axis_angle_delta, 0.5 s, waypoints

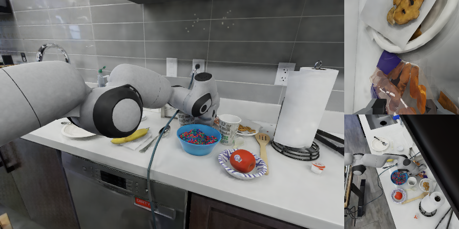R 897 -22 42, 54 2 -84, -82 -22 -53, 37. Camera 137 -371 400, 72 58 -38, 64 -77 1

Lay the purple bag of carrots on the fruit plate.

position: -0.1 0.0 -0.2; rotation: -0.39 0.78 0.49 0.6; gripper: 2.2
